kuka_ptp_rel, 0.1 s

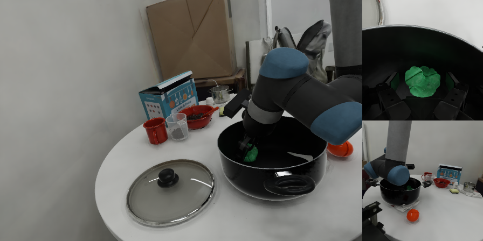R joints -196 -42 140 -216 -92 -17, 482 -10 47, 43 -16 -89, -4 -99 16, 76. Camera 206 454 405, 69 -61 -40, -71 -67 -21

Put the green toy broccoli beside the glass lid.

PTP_REL {A1 -0.05, A2 -0.21, A3 0.01, A4 0.44, A5 0.15, A6 0.03}
GRIP(34.7)
